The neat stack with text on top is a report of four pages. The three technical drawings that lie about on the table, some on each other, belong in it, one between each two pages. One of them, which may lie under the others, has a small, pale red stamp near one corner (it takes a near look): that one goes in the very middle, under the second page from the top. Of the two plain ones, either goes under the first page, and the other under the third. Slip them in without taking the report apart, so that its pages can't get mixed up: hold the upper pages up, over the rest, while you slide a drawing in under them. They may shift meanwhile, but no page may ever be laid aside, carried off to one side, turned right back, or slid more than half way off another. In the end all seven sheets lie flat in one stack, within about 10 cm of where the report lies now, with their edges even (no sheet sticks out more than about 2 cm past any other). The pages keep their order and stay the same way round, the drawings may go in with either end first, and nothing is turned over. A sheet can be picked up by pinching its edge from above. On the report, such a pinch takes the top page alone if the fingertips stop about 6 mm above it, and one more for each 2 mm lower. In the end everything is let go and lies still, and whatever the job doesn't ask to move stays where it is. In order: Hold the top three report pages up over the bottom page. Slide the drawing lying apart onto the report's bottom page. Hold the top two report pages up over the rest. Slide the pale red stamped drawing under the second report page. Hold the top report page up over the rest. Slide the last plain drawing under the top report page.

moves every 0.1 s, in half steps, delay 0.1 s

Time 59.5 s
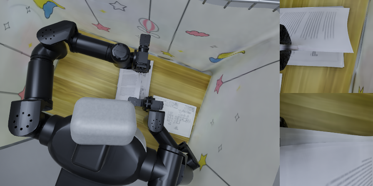C586 R511781247483598502515500599016e555712170 L507741292500600500599500485009e422665303

R500500500500500500507
hold
hold
hold
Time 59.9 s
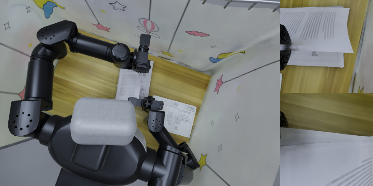C586 R511781247483599502515500599027e555712170 L507741292500600500599500485009e422665303

hold
R515484490
R530470479
R530464473504514505500
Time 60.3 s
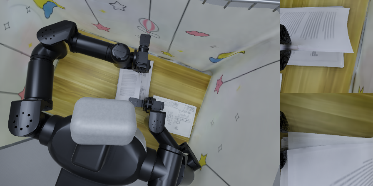C586 R512779245483598502515500599027e556711169 L507741292500600500599500485009e422665303

R523466471505528513500 Le506480504
R508474471505532517500e512466443 Le506478504
R504482479506534515500e500472446 L498498505
R497488482506534515500
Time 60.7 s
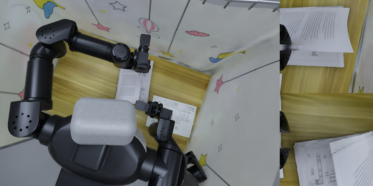C586 R516773241475596511534498594027e559705159 L507741292500600500599500484009e422663303

R493490483504536516500
R493490483504536516500
R491492484505536517500
R493494483505536517500 L511508500
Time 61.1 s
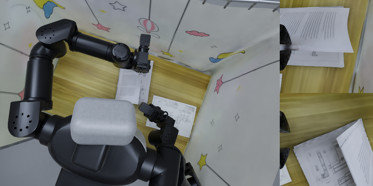C586 R514771239469592522556499583027e552701147 L507741292500600500599500484009e423663303

R494492485506536515500 L520518496e525498498
R494494485505534513500 L534538493
R491494484503532514500 L540552492
R495496489502522510500 L530544494
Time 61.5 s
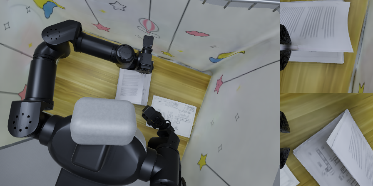C586 R512770236466588534575503566027e539695135 L512746292501600500599499485009e428663303

R498496490502520510505 L525548492
R498496494504524509505 L530558494
R496498491504524509500 L529562491e538544476
R495498489502524510500 L523564493e531548475
